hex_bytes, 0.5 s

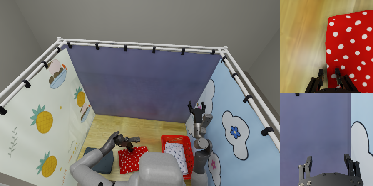R 385 697 569, 8 -31 95, 100 0 -8, 72. L -48 1248 485, 42 90 10, 22 0 -98, 27. Camera 1283, 1 73 68, 100 -2 0

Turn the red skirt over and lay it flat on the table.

80080080080080080000080280184F8008008009CD
